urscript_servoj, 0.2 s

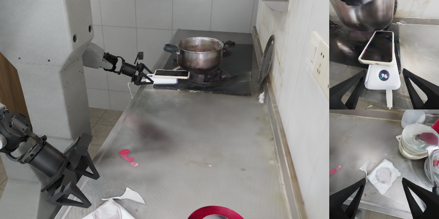R joints 52 -36 -26 120 -36 -31 11, 324 -465 125, 69 11 -71, 16 -99 0, 89. L joints -48 1 16 -111 12 -3 5, 276 381 32, 91 17 -38, 18 -98 0, 89. Camera 583 -934 619, -16 86 -49, 98 18 0
servoj([0.9158, -0.6370, -0.4502, 2.0931, -0.6203, -0.5406, 0.1959]) # right
rq_move(3) # right
servoj([-0.8443, 0.0101, 0.2849, -1.9389, 0.2100, -0.0560, 0.0884]) # left
rq_move(2) # left

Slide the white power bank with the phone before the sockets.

servoj([0.9195, -0.6411, -0.4551, 2.0918, -0.6216, -0.5443, 0.2007]) # right
rq_move(0) # right
servoj([-0.8247, 0.0207, 0.2851, -1.9243, 0.2148, -0.0510, 0.0882]) # left
rq_move(3) # left
